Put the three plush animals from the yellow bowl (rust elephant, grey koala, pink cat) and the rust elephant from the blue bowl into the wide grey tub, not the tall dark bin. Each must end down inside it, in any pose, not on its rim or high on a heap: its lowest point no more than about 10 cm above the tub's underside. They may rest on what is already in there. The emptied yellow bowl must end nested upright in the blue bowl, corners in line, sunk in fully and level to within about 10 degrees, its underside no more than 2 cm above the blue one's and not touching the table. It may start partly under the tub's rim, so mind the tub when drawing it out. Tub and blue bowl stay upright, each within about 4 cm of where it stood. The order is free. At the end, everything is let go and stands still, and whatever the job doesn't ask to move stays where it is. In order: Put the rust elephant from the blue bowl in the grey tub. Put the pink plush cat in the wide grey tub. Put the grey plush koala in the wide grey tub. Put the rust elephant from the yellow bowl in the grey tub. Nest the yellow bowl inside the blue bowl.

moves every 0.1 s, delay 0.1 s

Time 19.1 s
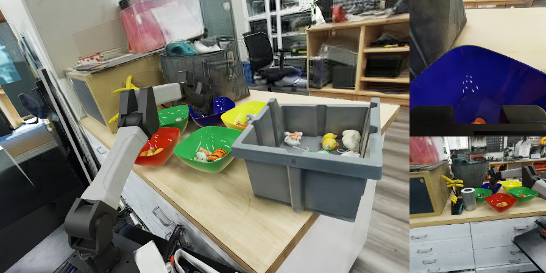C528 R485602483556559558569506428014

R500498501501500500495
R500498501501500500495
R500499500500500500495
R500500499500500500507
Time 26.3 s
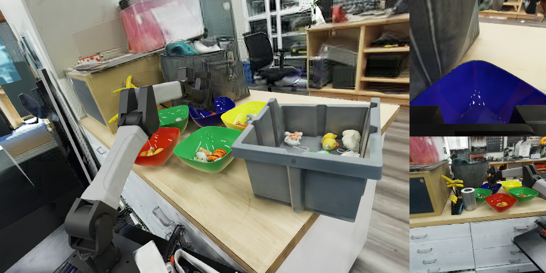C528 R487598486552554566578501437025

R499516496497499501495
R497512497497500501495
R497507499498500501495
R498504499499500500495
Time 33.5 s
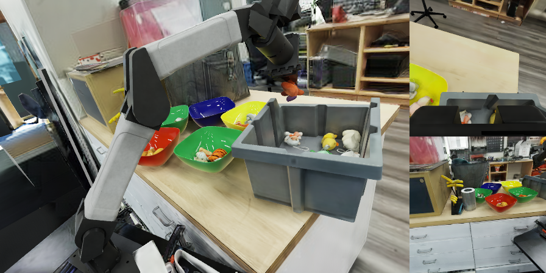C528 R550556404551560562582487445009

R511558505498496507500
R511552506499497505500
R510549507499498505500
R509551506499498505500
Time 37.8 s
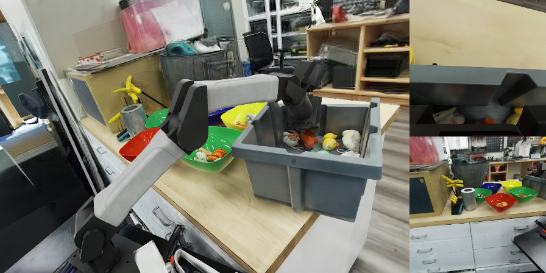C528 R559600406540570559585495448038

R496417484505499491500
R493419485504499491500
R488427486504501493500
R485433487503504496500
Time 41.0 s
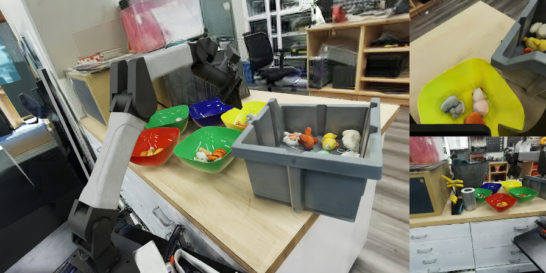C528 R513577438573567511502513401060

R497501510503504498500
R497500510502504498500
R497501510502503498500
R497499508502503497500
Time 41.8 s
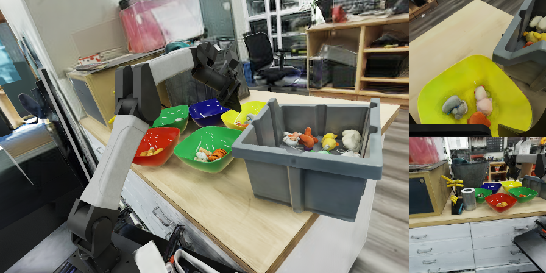C528 R513580441574567508498515401060

R497497503
R497497502
R497497502
R499498501
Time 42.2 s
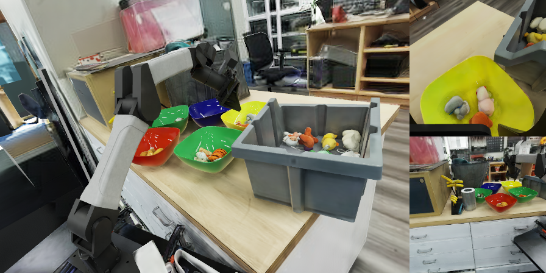C528 R513579441575566509498516401060

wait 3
R504503498500500501500
R508507497499499502500
R514514495499498503500
R517520496498496504500
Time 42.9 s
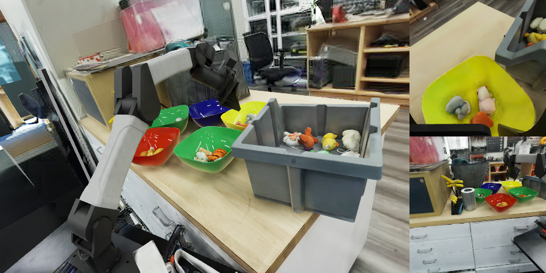C528 R512579442575565509498516401060

R523530493497494506500
R526539490494493508500
R525546492494492509500
R524546498496491508500
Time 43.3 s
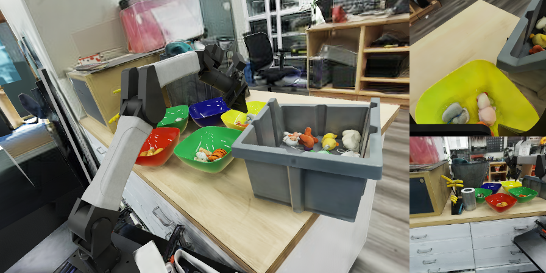C528 R519585441573567510500516401060

R520540504498492506500
R517532508500493503500
R513526508501494502500
R511525505500496502500
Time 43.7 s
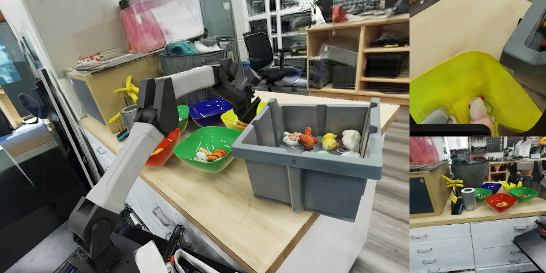C528 R524598441569571511503512401060

R510523502499497502500
R510522501499498502500
R509517500
R508512499
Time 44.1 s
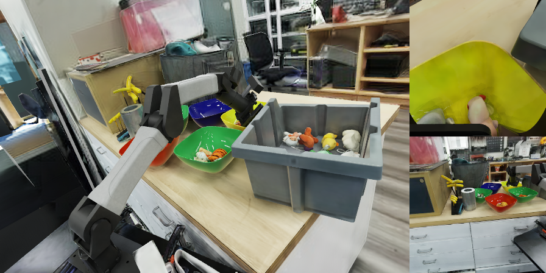C528 R526606442568572512505512401060

R507506499501498501495
R507503498501498501495
R505506496499498502495
R504506495499498503495
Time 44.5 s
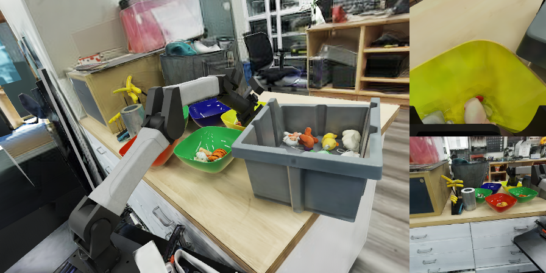C528 R527606444569571513505513401053

R504506495499498502495
R505505496499498502495
R504505496499499502495
R503504498500499501495
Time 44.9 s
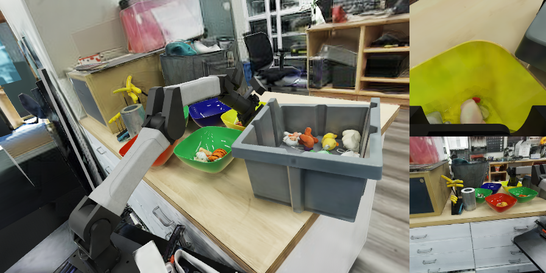C528 R527607443568572513506513401043

R500503500500499501495
R499502501500499500495
R498502500500500500495
R498502500499500500495
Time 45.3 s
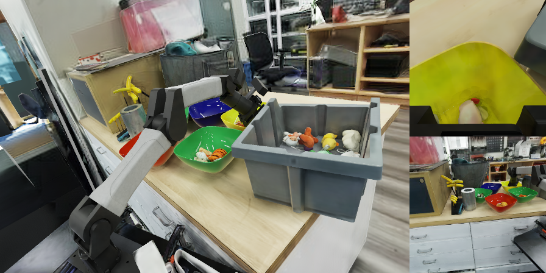C528 R528608442567573514506513401037

R498501499499500501495
R499493501501500499495
R500486504502500498495
R500476506504500496495
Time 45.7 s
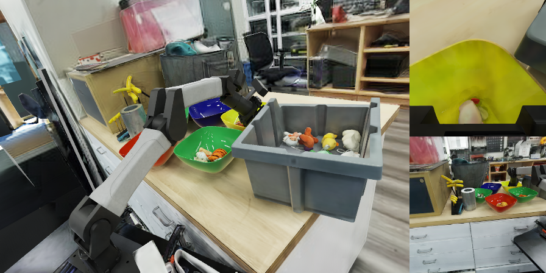C528 R528608442567573513506512401034

R501465507506500495507
R501450506507501493500
R501436506509501492500
R501423505510501491500
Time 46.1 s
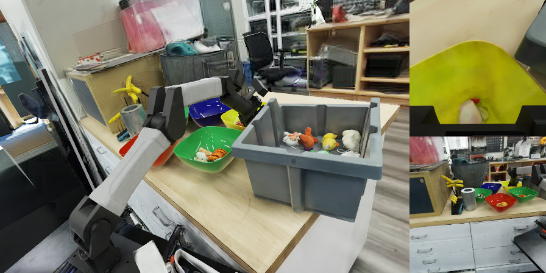C528 R528608442568572514506513401034

R501429506510501491500
R500427505509501491500
R499444503507501493500
R498458503505501495500
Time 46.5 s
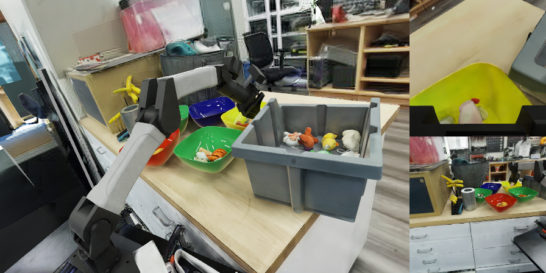C528 R529595443571568518507519402034

R498464503504501495500
R499464503505501495500
R500463504505501494500
R499464504505501495500
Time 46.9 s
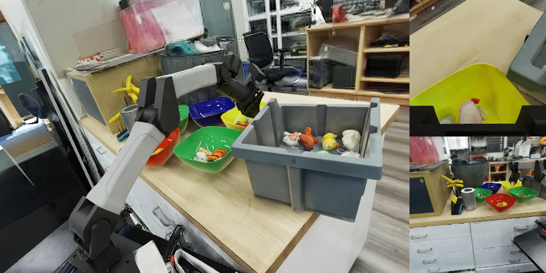C528 R528594443571568518507518402034

R499466504505501495500
R499473504504501496500
R500485502502500498500
R501497501
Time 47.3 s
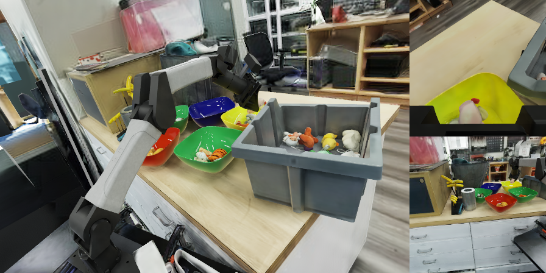C528 R528585444574564520508522403034

R501504500
R501504500
R501505500
R501505500
R501506500
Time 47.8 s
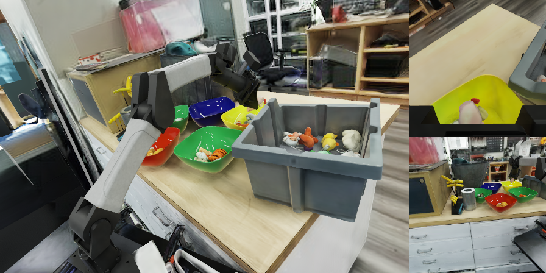C528 R528583444574564521508523403034

R501507499
R501508499
R500510499
R500511499
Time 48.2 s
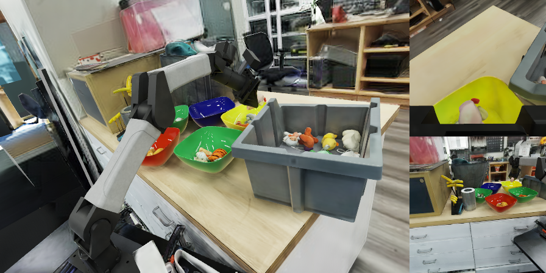C528 R528582444575563521508523403034

R500510499
R498501494498498501500
R497492490497496501500
R492481482495493502500
R489461478496489501500
R489445472497487500500
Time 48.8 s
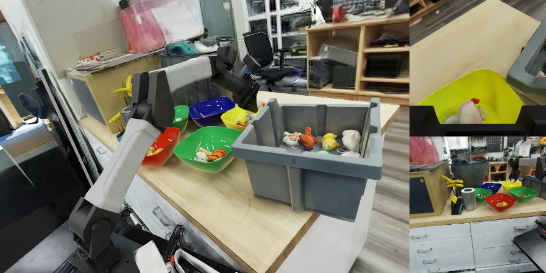C528 R526586442571567520511518402034

R492435468499486499500
R492437465498484499500
R490446464496483500500
R490458462494481501500
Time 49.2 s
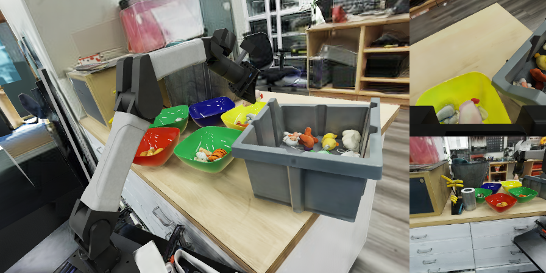C528 R524572432568569526522515403034

R490465462494480501500
R492468460493479501500
R494467458494479501500
R497467458494479501500
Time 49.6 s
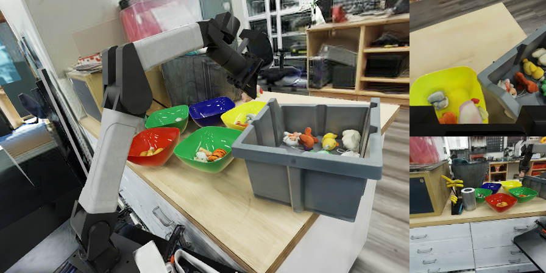C528 R523566422561573530535509407034

R499469458494478500500
R504471460495477499500
R509468462497477498500
R513468463498477496500
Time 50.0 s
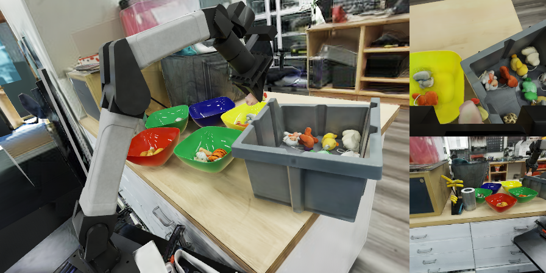C528 R523563407550581531549503413034

R517473465499477495500
R517488466498477495500
R519498469497478496500
R520510472496479497500
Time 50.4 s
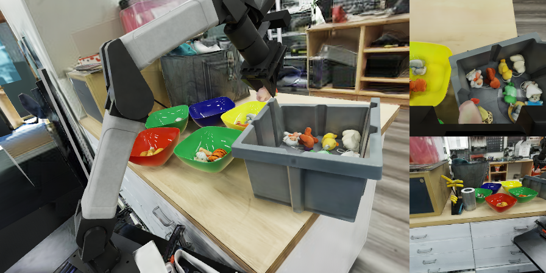C528 R530557392545581538565499424034

R522517475495479497500
R523528482495480498500
R522534486494482499500
R520538493495484499500
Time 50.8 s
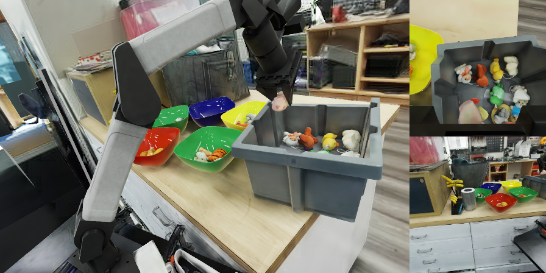C528 R537563383539583540577495436034

R520539498496485499500
R517540502497489501500
R514545503497493503500
R515545506498496502500
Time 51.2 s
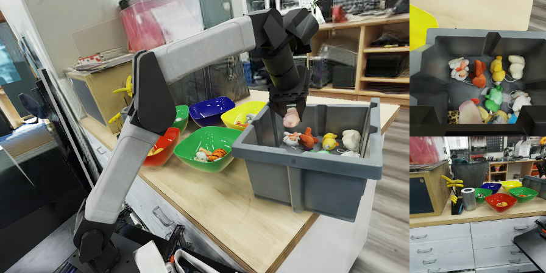C528 R541573382534585540583493445034

R513542508499497502500
R509539509499498502500
R506537510499498503500
R504533508499498503500
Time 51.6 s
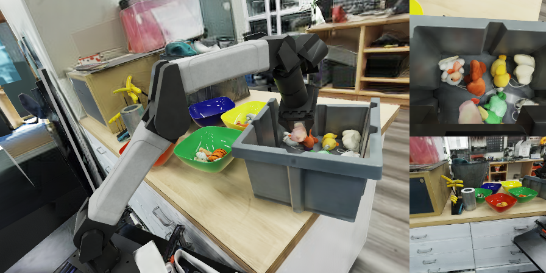C528 R546586384532586540584493447034

R502522506
R503515509
R503510511
R503511511
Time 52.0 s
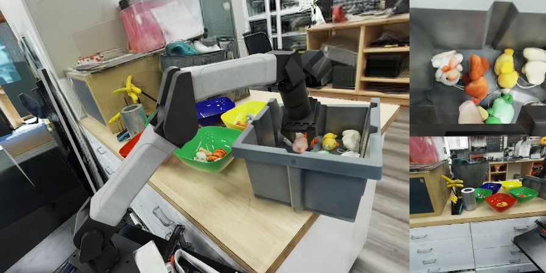C528 R548595385529588539584495447034

R499514510
R497518509
R496521508499499503500
R495522508499499503500
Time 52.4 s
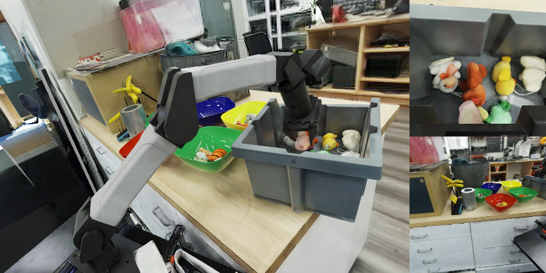C528 R549596387531586540585493447034

R496521508499499503500
R495517507499499503523
R495514506499499503523
R496510505499500502513
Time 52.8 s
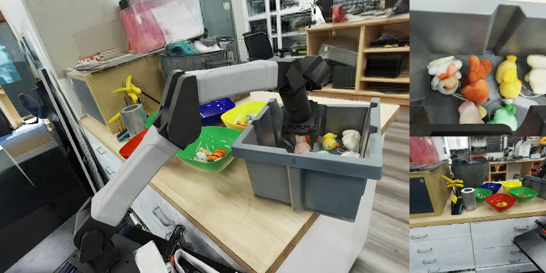C528 R549599388530587540585494448044

R497506505
R497504505
R497504505
R498504504
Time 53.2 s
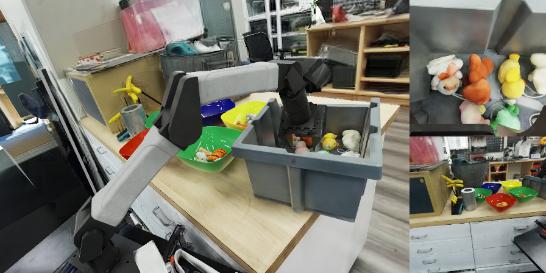C528 R549600388529587539585495447057

R499503502
R500502500
hold
R501498499
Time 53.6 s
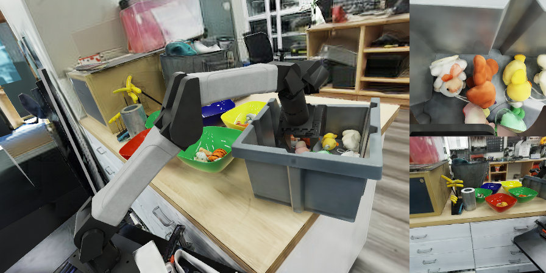C528 R548602389528588539585496448057

R501498499
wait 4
R500490496501500499500
R499480493
R498467488501500497500
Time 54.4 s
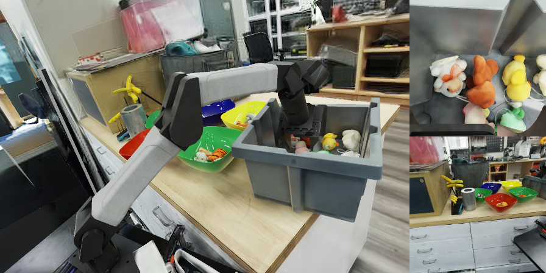C528 R548602389528588539585496448057

R499453486502499495500
R500439484503499492500
R500428482504499490500
R501423482505499488500
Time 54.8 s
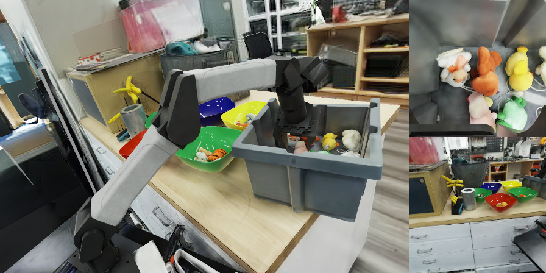C528 R545597387525589538585498448057

R497426481505499489500
R492432483505499491500
R487439484504499493500
R484443487505499495500
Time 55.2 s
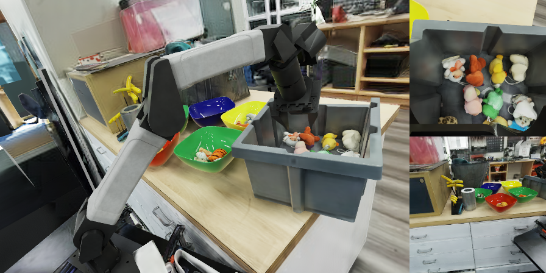C528 R545580383533586540584492447057

R482443489507499495500
R479442495508499495500
R476439500510500495500
R470445509510500497500
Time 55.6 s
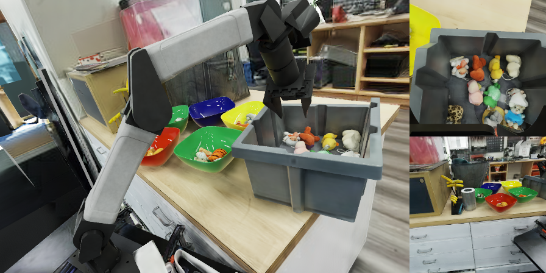C528 R540567380535584542584492446057

R467451518510501499500
R464463526509501502500
R462472536509501504500
R464477540509501505500
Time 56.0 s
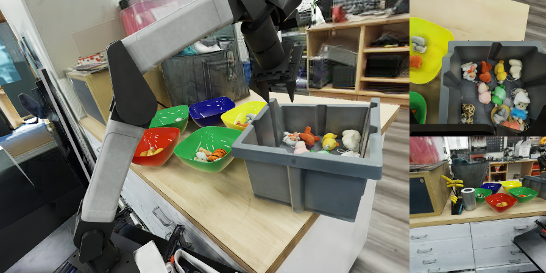C528 R532558384535582546583496444057

R466480539509502505500
R471481538510504504500
R474484539510504504500
R476489539509504504500
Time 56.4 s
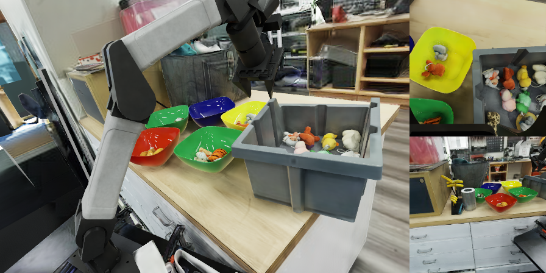C528 R524557397530581550582505443057

R478495539508504504500
R482501539508505504505
R484510538506505505500
R487517536505505506500
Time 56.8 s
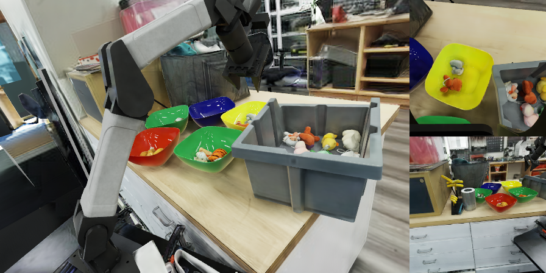C528 R519556410530577556581511442058

R491521536505505505500
R494531536504505506500
R495537535503505507500
R497539534503504507500
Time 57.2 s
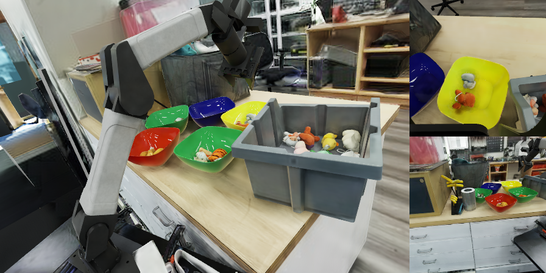C528 R517557423531572562579516441062

R499538533503504507500
R500536530502504506500
R501531526502503505500
R503521523503503502500
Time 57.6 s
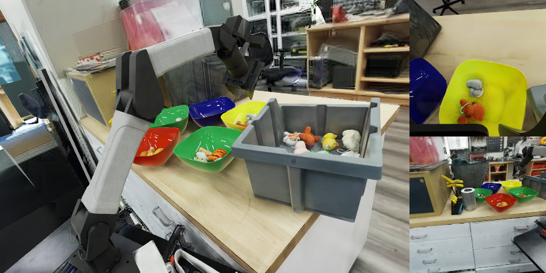C528 R517570435529572563575523439062

R502506516503502500500
R503501513503502500500
R504501513503501499500
R503506512
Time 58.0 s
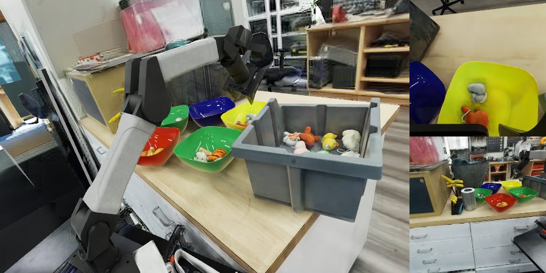C528 R518575440529571564574526438062

R501511511
R500511511501500500500
R501508511
R502505510
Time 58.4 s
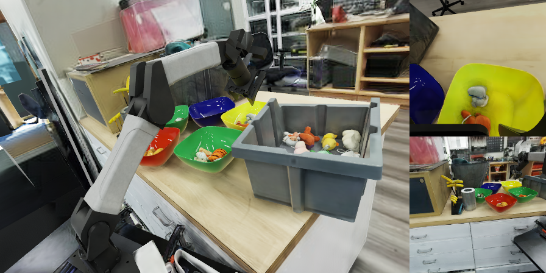C528 R519577443530570565573526437062

R502505510502500500500
R501505507
R499504505
R499502504
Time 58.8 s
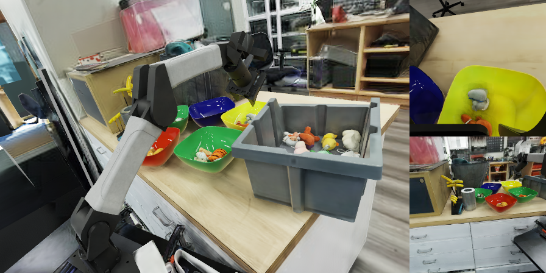C528 R519579444530570565573527437062

R499501504
R498502504
R498502503
R498502503
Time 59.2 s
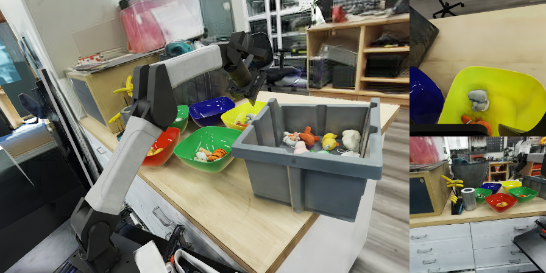C528 R520578445531569565573527437062

R498503502
R498504500
R499503499
R500504499
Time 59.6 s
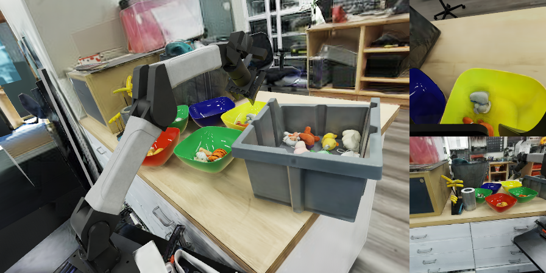C528 R520578446531568566573527438062

R500504499
R500503499
R500503499
hold
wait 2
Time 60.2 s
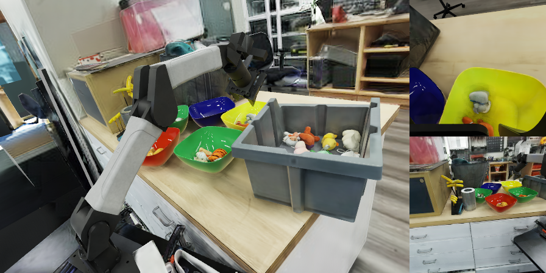C528 R520579446530569566573527438062

R501505501500499499500
R503509503500497498500
R504517506500492497500
R505521509501489495500
R506527512501483493500
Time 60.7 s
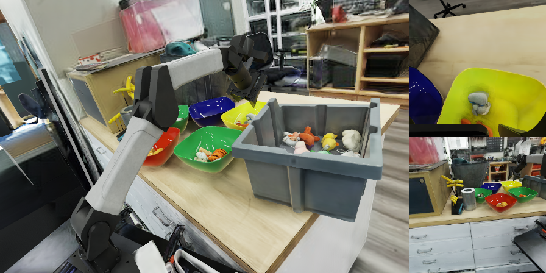C528 R521582447530568567575526439062

R506528513502479492500
R505529515503478490500
R506525519505477488500
R504520516504482490500
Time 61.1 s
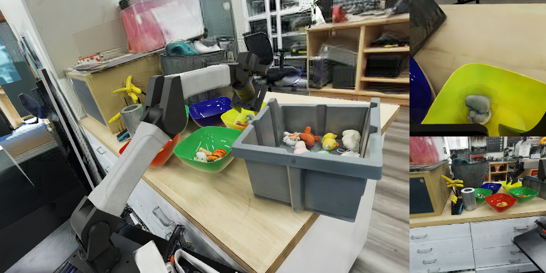C528 R522594452522566571585522453062

R504520514503487493500
R504517513503492495500
R503512513503495496500
R502506511503496497500
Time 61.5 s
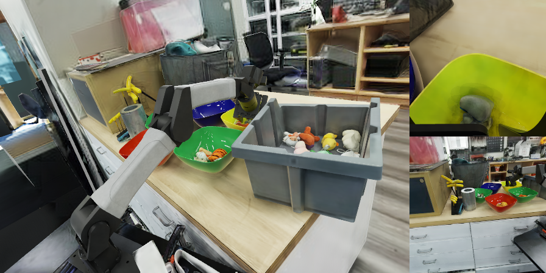C528 R522606454517566573590519462062

R502502512504496497500
R500503510503496497500
R499504508502496498500
R498504506501497499495
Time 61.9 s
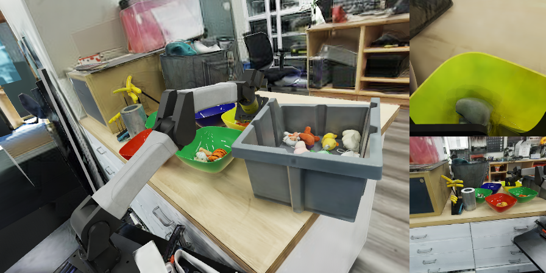C528 R523607456518565574591518462062

R498504505501497499495
R496504504501497499495
R496503504501497499495
R496504503500497500495
